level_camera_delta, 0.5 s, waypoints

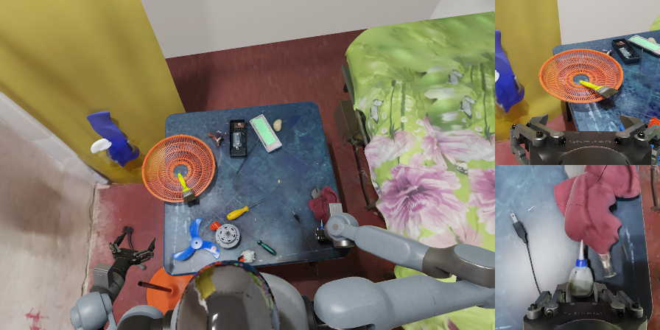R 282 1255 231, -1 100 9, 100 0 1, 36. L -390 1059 201, 13 60 79, 98 3 -18, 103. Camera 1287, -2 92 40, 100 2 0

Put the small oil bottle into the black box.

R500449501500500500464
